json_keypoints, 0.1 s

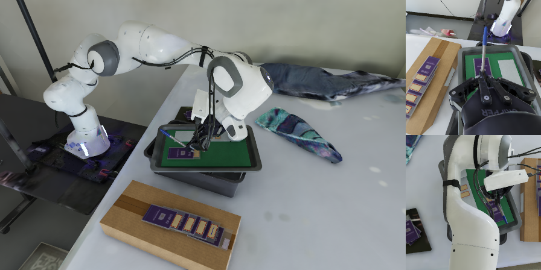R 571 -120 168, -62 -15 -77, -24 97 1, 7. Camera 805 -671 714, -25 73 -64, 95 32 0
{"arm": {"points": [645.5, -102.1, 259.8, 573.9, -132.8, 167.6, 567.5, -106.5, 167.8]}}

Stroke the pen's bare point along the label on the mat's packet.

{"arm": {"points": [645.0, -103.4, 253.6, 572.3, -131.6, 161.9, 567.5, -112.2, 161.9]}}
